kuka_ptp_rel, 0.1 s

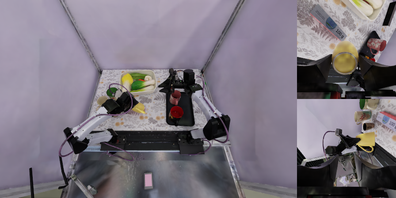R joints 15 79 69 -18 -60 68, 279 -62 335, 21 95 -23, -9 -22 -97, 46. L joints -46 61 61 -56 -21 -79, 210 135 218, 63 -13 -76, 47 -73 51, 73. Camera -181 11 972, 51 1 -86, 1 -100 -1

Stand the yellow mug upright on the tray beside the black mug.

L: PTP_REL {A1 1.59, A2 -1.37, A3 -1.42, A4 3.30, A5 2.81, A6 0.10}
L: GRIP(32.3)
